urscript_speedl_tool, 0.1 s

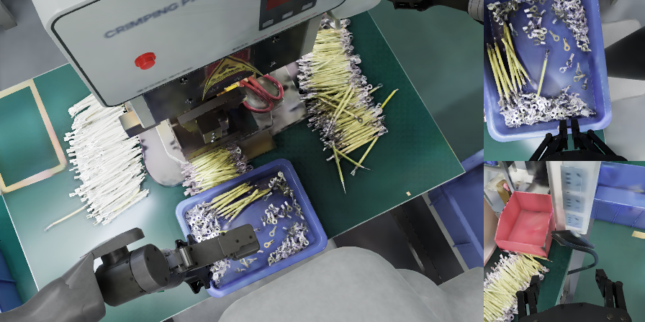R 275 917 521, -62 56 55, 66 0 75, 72. L -58 1010 58, 33 94 12, 35 0 -94, 6. Camera 1061, 0 98 22, 100 0 0

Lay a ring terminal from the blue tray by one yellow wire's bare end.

speedl(in_tool([0.000, 0.000, 0.000, 0.00, 0.00, 0.00]), a=5) # right
rq_move(0) # right
speedl(in_tool([-0.105, -0.011, -0.036, 0.00, 0.00, 0.00]), a=5) # left
rq_move(255) # left
